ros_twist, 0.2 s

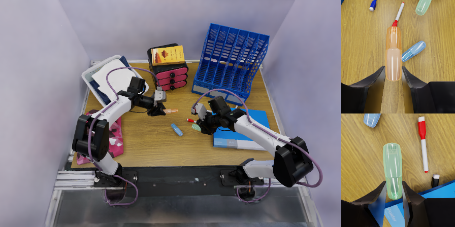R 226 -129 83, 24 50 -83, 89 -46 -2, 23. L 307 68 132, 1 -88 -47, -100 -2 0, 25. Camera -164 42 953, 48 -1 -87, -1 -100 0

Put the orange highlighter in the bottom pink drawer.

right_twist: {linear: {x: -0.052, y: -0.002, z: -0.022}, angular: {x: -0.02, y: -0.01, z: -0.03}}
right_gripper: {position: 0.000}
left_twist: {linear: {x: 0.001, y: -0.002, z: 0.002}, angular: {x: 0.00, y: 0.00, z: 0.00}}
left_gripper: {position: 0.000}
